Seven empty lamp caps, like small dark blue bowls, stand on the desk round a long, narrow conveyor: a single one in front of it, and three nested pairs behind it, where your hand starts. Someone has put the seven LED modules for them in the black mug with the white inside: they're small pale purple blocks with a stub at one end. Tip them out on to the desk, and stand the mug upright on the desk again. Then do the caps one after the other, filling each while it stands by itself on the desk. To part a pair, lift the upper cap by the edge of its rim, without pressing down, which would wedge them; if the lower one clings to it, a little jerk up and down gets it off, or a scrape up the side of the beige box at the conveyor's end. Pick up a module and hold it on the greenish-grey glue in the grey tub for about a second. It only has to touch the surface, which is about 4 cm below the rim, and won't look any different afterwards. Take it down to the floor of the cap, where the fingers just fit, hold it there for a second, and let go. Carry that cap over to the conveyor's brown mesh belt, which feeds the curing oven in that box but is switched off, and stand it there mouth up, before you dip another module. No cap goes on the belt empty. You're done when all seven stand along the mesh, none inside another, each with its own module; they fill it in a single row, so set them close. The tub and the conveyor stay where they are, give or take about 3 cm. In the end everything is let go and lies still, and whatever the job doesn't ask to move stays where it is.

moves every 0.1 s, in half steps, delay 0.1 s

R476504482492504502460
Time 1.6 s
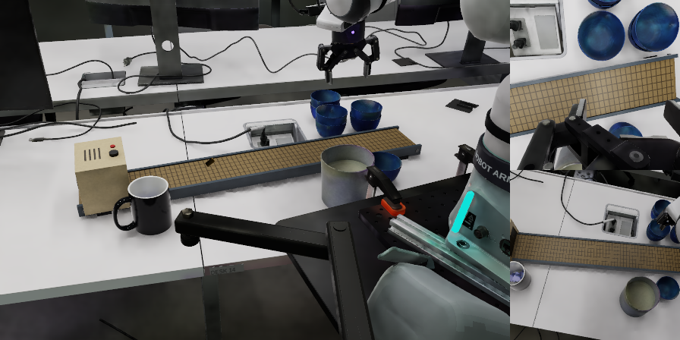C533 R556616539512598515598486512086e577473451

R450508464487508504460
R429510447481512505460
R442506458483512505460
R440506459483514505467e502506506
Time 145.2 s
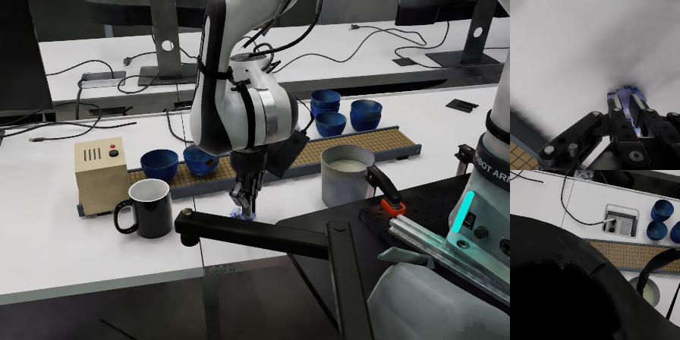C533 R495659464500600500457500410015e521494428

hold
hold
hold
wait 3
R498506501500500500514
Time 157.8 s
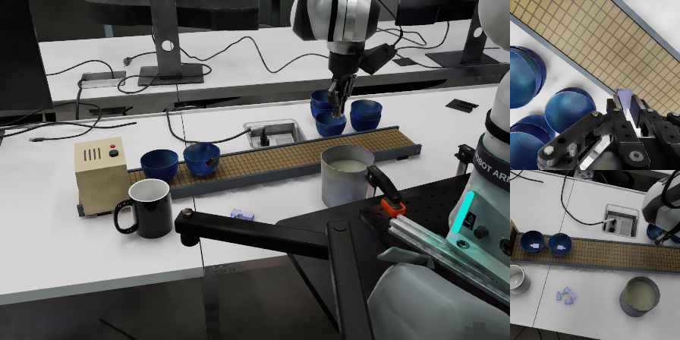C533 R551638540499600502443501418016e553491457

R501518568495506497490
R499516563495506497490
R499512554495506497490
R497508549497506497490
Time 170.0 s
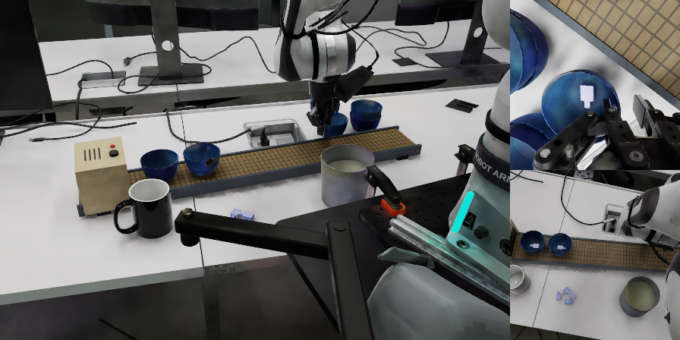C533 R545657551510599511440515422025e545513461

R500476515
R502478514
R501480510
R502482506
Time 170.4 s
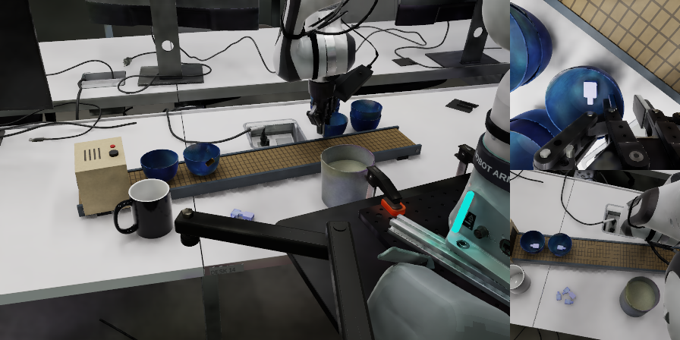C533 R545656553510599513440516421025e545513461

R500484500
R499488498
R500492494
R502496493
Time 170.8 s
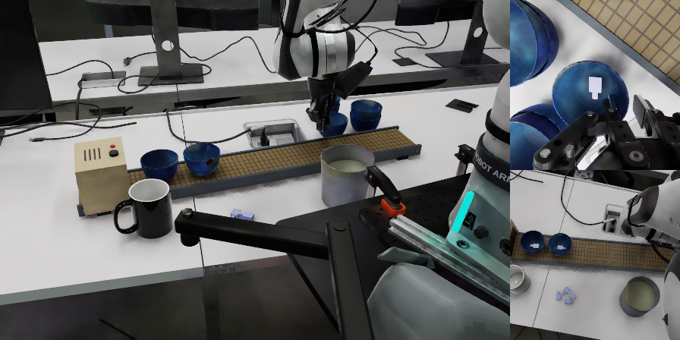C533 R545654554510598514441518421025e545513461

R504498491
R506500490
R504500491
R502498493
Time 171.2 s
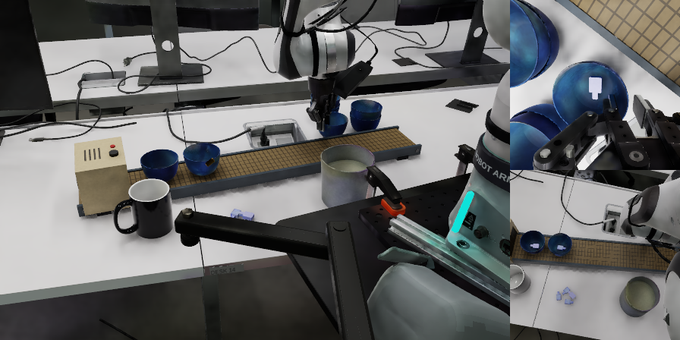C533 R545654554510598514441518421025e545512461

R499498496
hold
hold
hold
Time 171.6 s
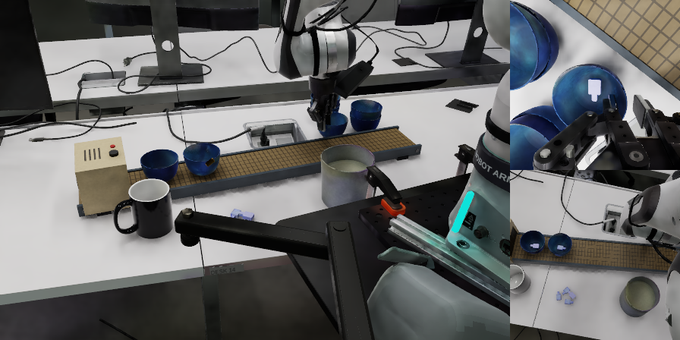C533 R546654553510598514440517422025e545511460

hold
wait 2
R500502500500500500475
R500502500500500500475
R500502500500500500477
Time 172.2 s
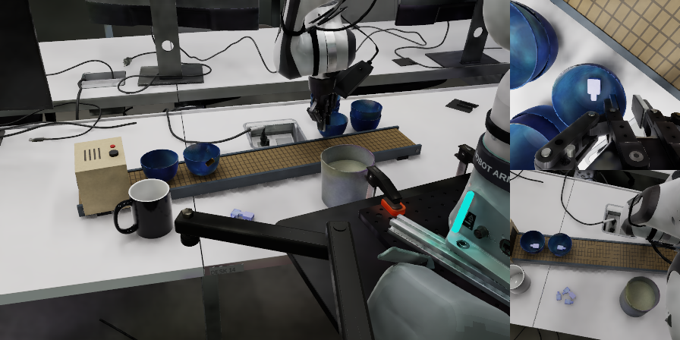C533 R545654553510598514441517421022e545511460

R500502500500500500488
R500502500500500500495
R500502500500500500495
R500502500500500500495
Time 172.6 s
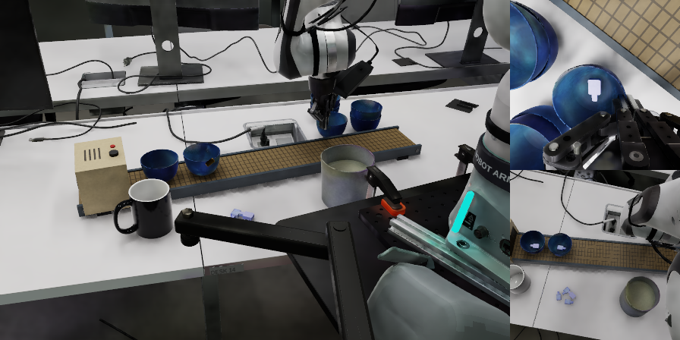C533 R545654553510598514441517421004e545511460

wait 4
R498484499500496500495
R495468495500492500495
R485452485500484500495
R474440474500478500495
R458438456500472500495
R446440442500466500495
